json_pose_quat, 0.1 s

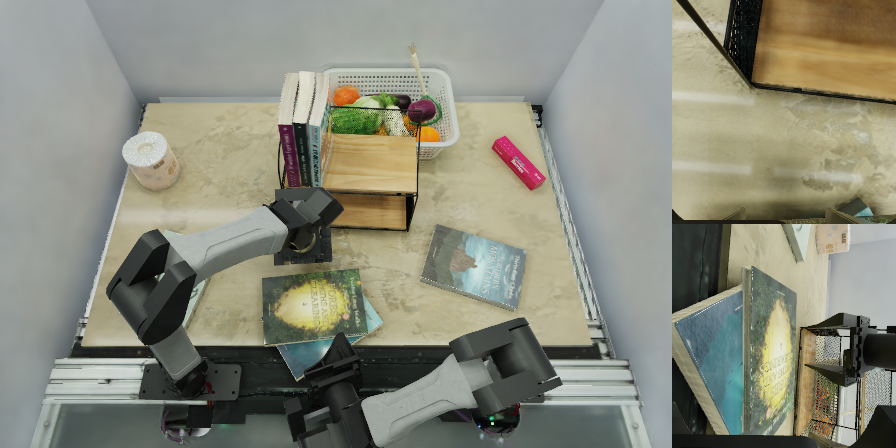R 58 -2 86, 85 37 -38, 39 5 92, 50. L 248 81 63, 39 2 -92, 7 -100 1, 70. Camera -154 8 959, 49 0 -87, 1 -100 0
{"right": {"position": [0.058, -0.002, 0.086], "rotation": [0.278, 0.494, 0.669, 0.481], "gripper": 0.050}, "left": {"position": [0.248, 0.081, 0.063], "rotation": [0.002, -0.979, -0.037, -0.201], "gripper": 0.070}}

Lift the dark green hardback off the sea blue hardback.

{"right": {"position": [0.016, 0.014, 0.055], "rotation": [0.276, 0.445, 0.716, 0.461]}, "left": {"position": [0.262, 0.075, 0.063], "rotation": [0.006, -0.973, -0.064, -0.224]}}
